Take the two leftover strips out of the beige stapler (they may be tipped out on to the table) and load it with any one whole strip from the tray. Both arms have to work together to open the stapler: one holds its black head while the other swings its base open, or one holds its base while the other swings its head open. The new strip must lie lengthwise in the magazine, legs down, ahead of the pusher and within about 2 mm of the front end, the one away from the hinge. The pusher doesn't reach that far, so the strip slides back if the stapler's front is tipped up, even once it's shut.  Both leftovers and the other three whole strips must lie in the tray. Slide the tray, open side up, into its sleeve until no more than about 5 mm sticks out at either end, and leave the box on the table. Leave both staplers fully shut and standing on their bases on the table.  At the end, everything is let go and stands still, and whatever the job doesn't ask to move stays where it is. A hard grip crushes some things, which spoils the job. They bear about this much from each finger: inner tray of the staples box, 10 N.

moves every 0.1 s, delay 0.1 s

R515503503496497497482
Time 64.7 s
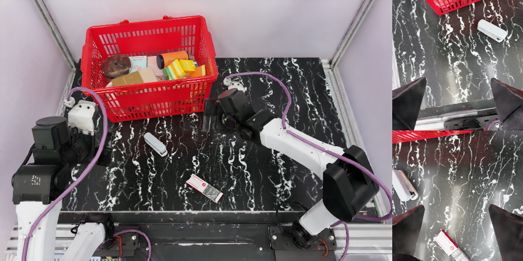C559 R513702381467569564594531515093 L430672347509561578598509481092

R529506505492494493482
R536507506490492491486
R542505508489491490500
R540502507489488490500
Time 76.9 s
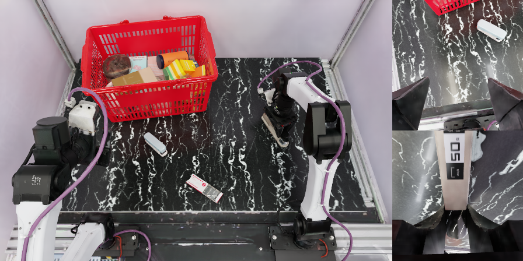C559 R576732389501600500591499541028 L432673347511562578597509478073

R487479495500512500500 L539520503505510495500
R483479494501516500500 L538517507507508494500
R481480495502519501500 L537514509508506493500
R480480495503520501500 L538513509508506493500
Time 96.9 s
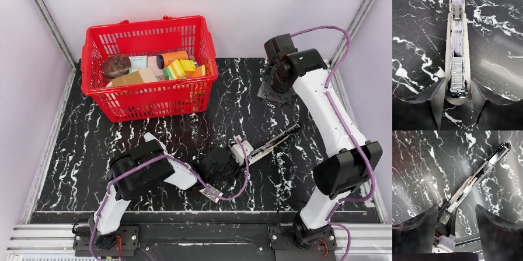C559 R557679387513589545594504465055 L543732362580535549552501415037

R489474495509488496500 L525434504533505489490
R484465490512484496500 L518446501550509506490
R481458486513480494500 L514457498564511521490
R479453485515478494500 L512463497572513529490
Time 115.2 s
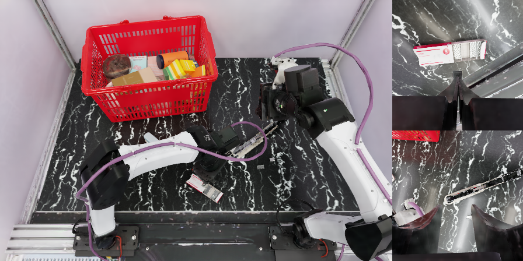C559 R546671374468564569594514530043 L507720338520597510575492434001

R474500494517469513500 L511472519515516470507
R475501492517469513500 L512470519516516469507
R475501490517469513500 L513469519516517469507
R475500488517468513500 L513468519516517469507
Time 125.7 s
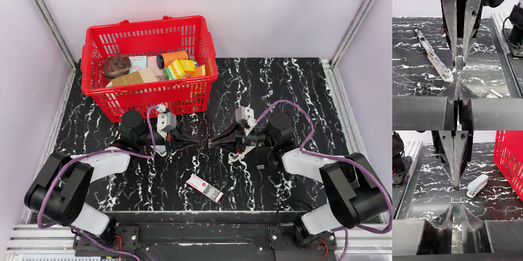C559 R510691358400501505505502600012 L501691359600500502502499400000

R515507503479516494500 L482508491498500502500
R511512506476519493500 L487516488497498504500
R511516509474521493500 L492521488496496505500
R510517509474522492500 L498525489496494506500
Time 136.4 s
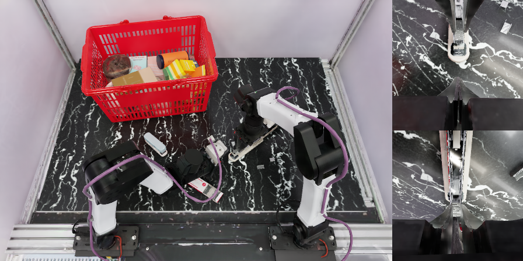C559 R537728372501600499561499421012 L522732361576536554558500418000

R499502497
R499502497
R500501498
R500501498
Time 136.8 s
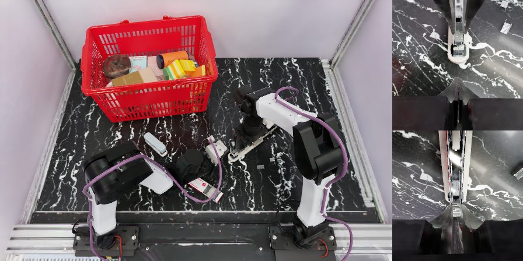C559 R537728371501600499561498420012 L522732361576536554558500418000

R500501498
hold
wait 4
R500499500500500500514
R500499500500500500509
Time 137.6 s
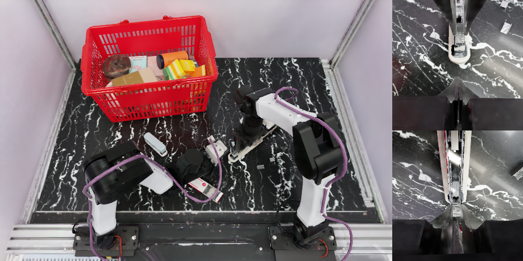C559 R537729371501600498561498420013 L522732361576536554558500418000

R501499500500500500507
hold
hold
hold
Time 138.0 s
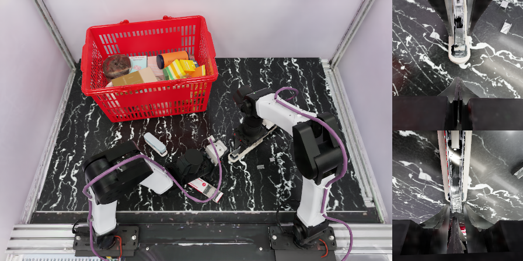C559 R536729371500600498561498420022 L522732361576536554558500418000

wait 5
R502487501500500500538 L500500500500500500540
R503474502500500500538 L500500500500500500540
R514470512501500500529 L500500500500500500540
R523468525503499501500 L500500500500500500518
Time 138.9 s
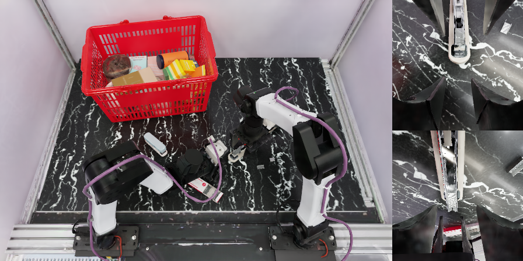C559 R537727370501600495561496421058 L522732361576536554558500418040

R530473529504499501500 L500500500500500500513
R535479530503499501500 L500500500500500500505
R535485529502497500500
R534489529501497500500
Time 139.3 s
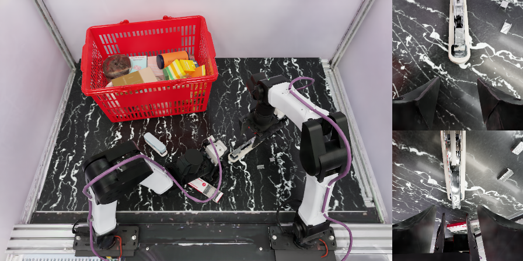C559 R546720378500600498559499419059 L522732361576536554558500418055

R535492531501497500500 L506501504
R537494531501497500500 L512502508500499501500
R533494529502496500500 L516503510
R534498529502496500500 L520504514500498501500
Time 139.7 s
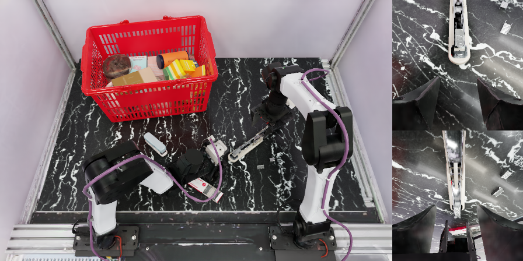C559 R556719386500600498559498419059 L523731361576535554558500418055

R535501529502497500500 L520511513
R530502526502497500500 L516516510499498503500
R531507526502497500500 L515518509498498503500
R528508524502497500500 L514516509499498503500
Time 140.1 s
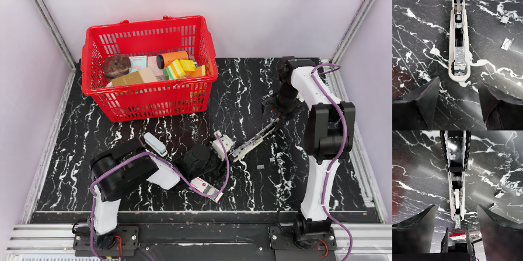C559 R566721394499600497559498420059 L528730365576534555558500419055

R525507524503497500500 L513514509499498502500
R519511520503498499500 L513514509
R513512515503498499500 L511515507
R508512513504498499500 L511515507
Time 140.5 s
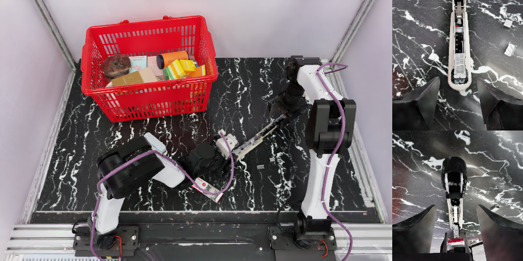C559 R573725398499600496560497420059 L531732367576534556559501419055

R506510514505499499500 L509514505
R506510512504499499500 L507512504
R506512509503500499500 L505511503
R506514507 L504510502
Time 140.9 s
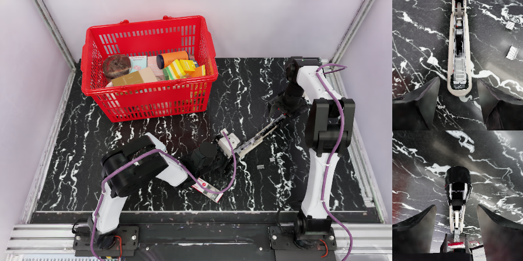C559 R573727399499600497561499421059 L533733368576534556559501419055

R505515507 L504510502
R505514508 L504510501
R505513508503500499500 L502507500
R505510508503500499500 L501503500
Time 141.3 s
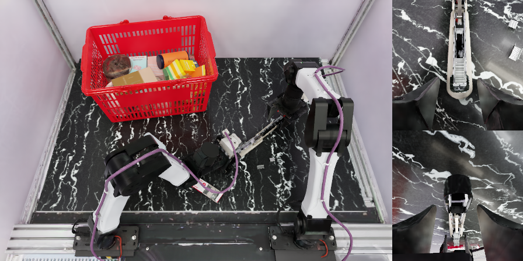C559 R573730399499600497561498421059 L534735369575535556559501420055

R505507507503500499500
R505505508503500499500
R505504507
R505504507
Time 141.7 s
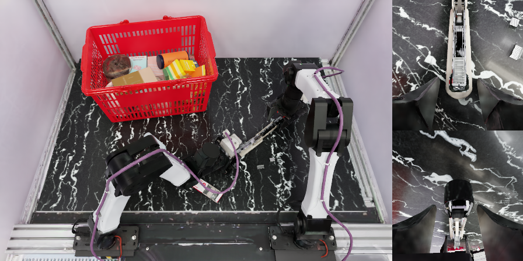C559 R573731399499600497561498421059 L534736369575536556560501420055

R505503507
R505503506
R504502504
R503501503
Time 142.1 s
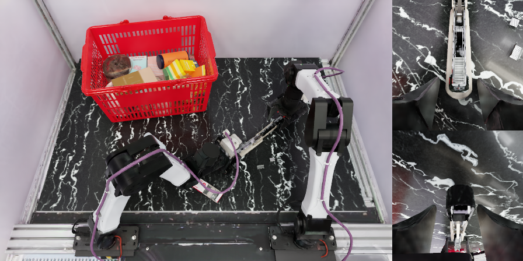C559 R574732400499600498561499421059 L534736369575536556560501420055

R501500502
hold
hold
hold
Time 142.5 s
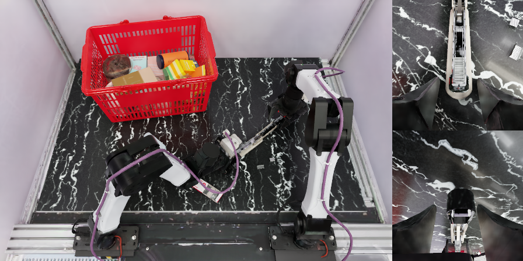C559 R574732401500600499561500421059 L534735369575536556560501420055

R500499500500500500494 L500499500500500500494
R500499500500500500494 L500499500500500500494
R500499500500500500488 L500499500500500500488
R500499500500500500488 L500499500500500500488
R500499500500500500488 L500499500500500500488
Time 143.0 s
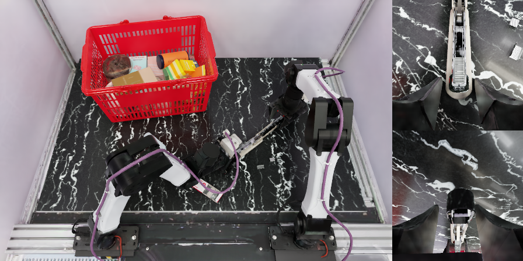C559 R574732401500600499561500421050 L534735369575536556560501420045

R500499500500500500488 L500499500500500500488
R500499500500500500488 L500499500500500500488
R499499500500500500488 L500499500500500500488
R499499500500500501488 L500499500500501500494
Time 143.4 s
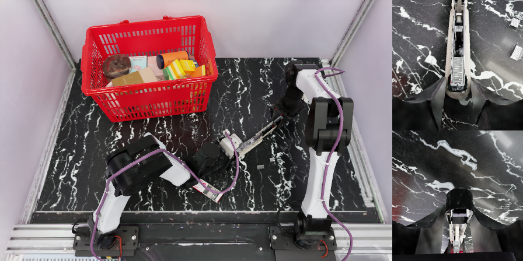C559 R575732401501600499562499421033 L534736369574536556560501420037

R499499501500500501488 L500499499500501500494
R498499501500500501488 L500499499500501500494
R498499501500500501494 L500499499500501500504
R498499501501500501494
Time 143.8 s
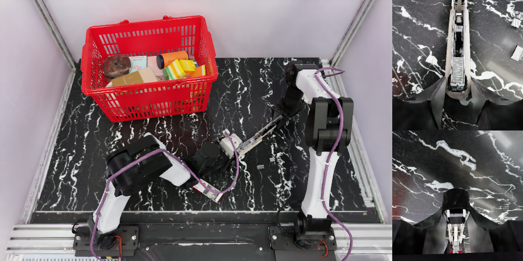C559 R575732401501600499562499421028 L534736369574536557561501421037

R498499501501500501494
R498499501500500501504
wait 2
R499493500
R498486499
R495476496
R492466494
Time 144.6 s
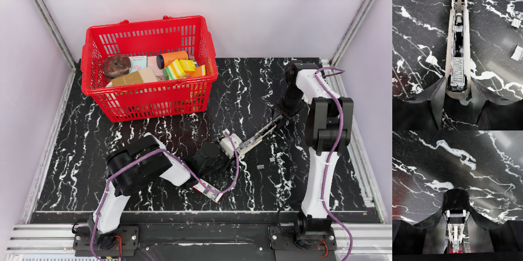C559 R575732401501600499562498421028 L534736369574536557561501421037

R488459491
R485453488
R479451483
R473447478
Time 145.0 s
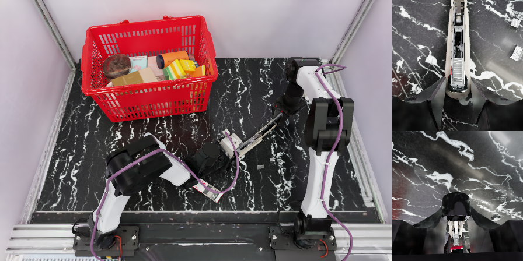C559 R574728400501600497561497421028 L534735369574536557560501420037

R467448473
R463452469
R460462466499500503500
R460471464498501503500
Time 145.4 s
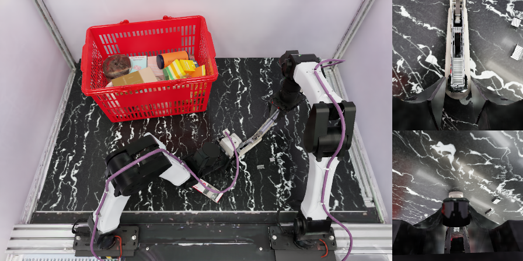C559 R568717397503600501562499421028 L533736369574537556560501420037

R460481462498502503500
R460487461497502503500
R459495461497502504500
R460502462496502503500
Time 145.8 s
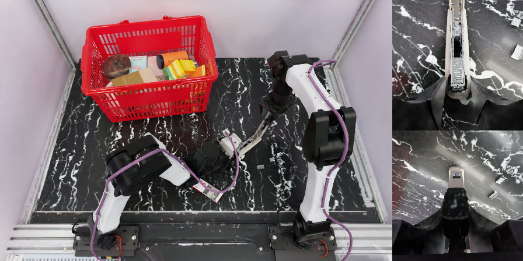C559 R558711389503600503562500422028 L533736369574537556560501420037

R462510465496502503500
R464516467496502502500
R468523471497503502500
R472528475498503501500
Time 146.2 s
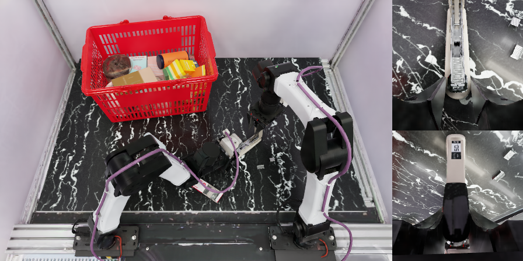C559 R547712380501600500563500422027 L534736369574537556560501420037

R478532480
R483532486502502499500
R491523492503502499500
R495520496504502499500
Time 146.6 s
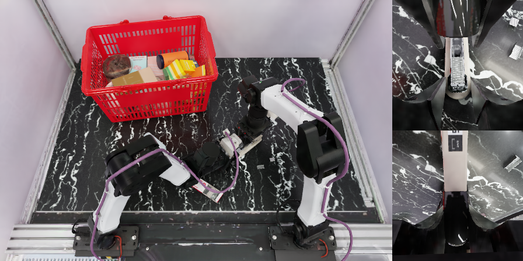C559 R538722373499600496563498422027 L534735369575537555560500420037

R497517498503502499500
R498516498503502499500
R499516499503502498500
R500516499503502498500
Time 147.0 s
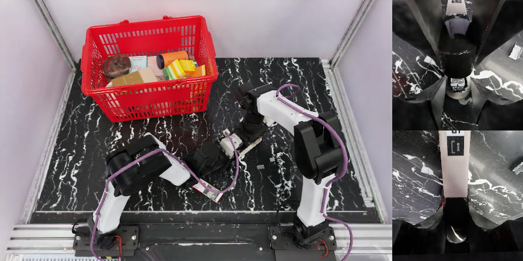C559 R536726371498600497563498422027 L534735369575537555559500420037

R501516499502502498500
R502514499502502498500
R502514500502502498500
R502516499502501498500
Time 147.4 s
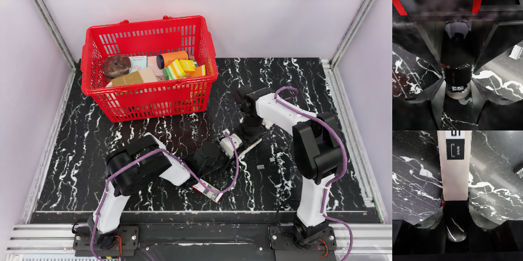C559 R535728371498600497562499422027 L534735369575537555559500420037

R502517499502501498500
R502517499501501498500
R503514500501501498500
R503511500501501497500
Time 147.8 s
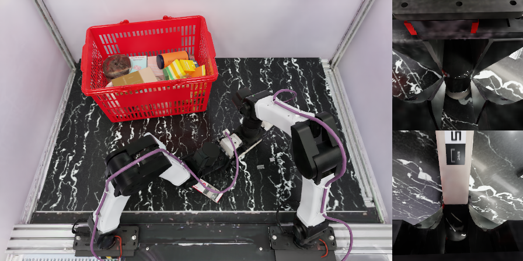C559 R535731370498600498562500422027 L534735369575536555559500420037

R504507500502502498500
R504505500502502498500
R504505500502502498500
R504504500502501498500
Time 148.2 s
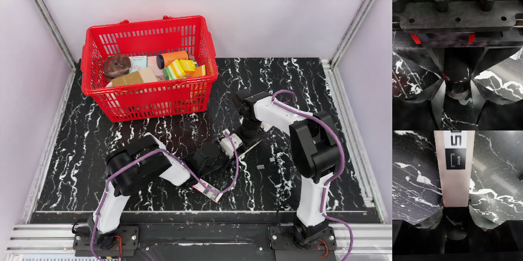C559 R535732370498600498562499422027 L534735369575536556560500420037

R504504500501501498500
R504503500
R504503500
R504503500
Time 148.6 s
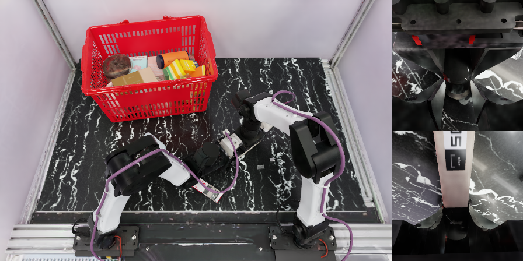C559 R535733370498600498562500422027 L534735369575536556559501420037

R503506500
R502508500
R502508500
R502508501
R503507501
R503507501
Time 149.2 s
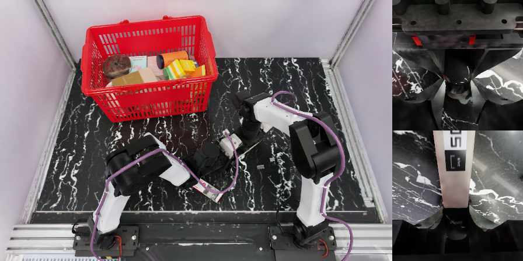C559 R534733370498600498562500422027 L534736369575537556560501420037

R503507501
R503507501
R503507501
R503507501
R503510501
R503513501
R503516501
R503515501
R503515501
R503515501
R503515501
R503515501
R503515501
R503515501
R503515501
R502508500
R501500501
hold
R502500501
R502500501
R502500501
R502500501
R502500501
R502500501
R502501501
R502500501500501497526 L501500501500500500524
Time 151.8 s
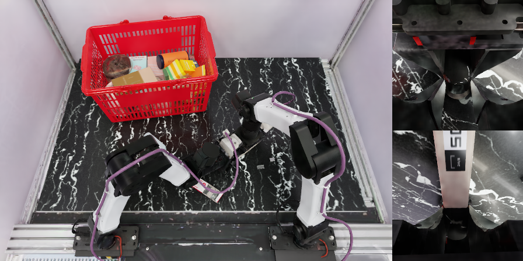C559 R534733370497600499562500422027 L534736369575537556560501420037

R502501501500501497526 L501500501500500500524
R502500501500501498521 L501500501500500500520
hold
hold
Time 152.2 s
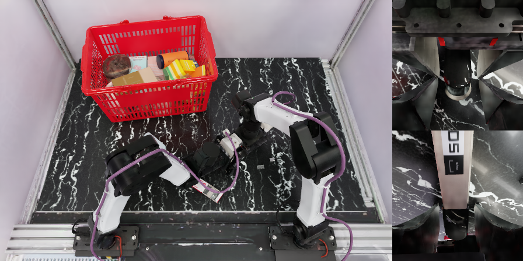C559 R535733371500600500561500421051 L534735369575536556560501420060

R498499499 L499502499
R498499499 L499502499
R498483499 L494487495
R498467499 L488472491
R509457497499504501500 L481460485498499503500
